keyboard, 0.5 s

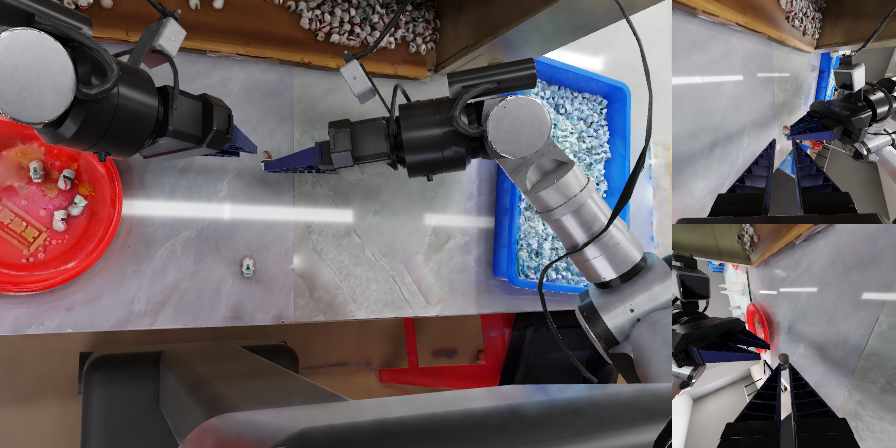R 193 640 142, -83 56 -6, 55 83 5, 12. L 151 624 156, 83 56 4, 56 -83 2, 26. Camera 715, 40 91 10, 92 -40 0

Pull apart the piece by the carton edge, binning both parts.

R> f1 x12 L> f1
